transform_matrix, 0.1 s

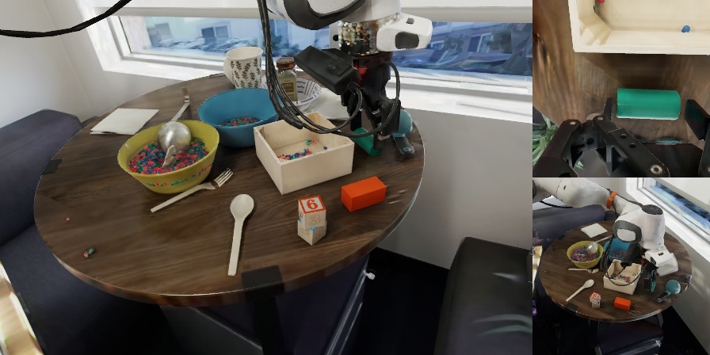R 723 -304 24, 8 -4 -100, 42 91 0, 74. Camera 237 -578 362, 51 60 -61, 71 -70 -10
matrix: -0.904 0.419 0.080 0.723 0.417 0.908 -0.041 -0.304 -0.090 -0.004 -0.996 0.024; gripper: 0.074

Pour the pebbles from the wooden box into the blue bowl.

matrix: -0.902 0.425 0.078 0.721 0.422 0.905 -0.043 -0.304 -0.089 -0.006 -0.996 0.027
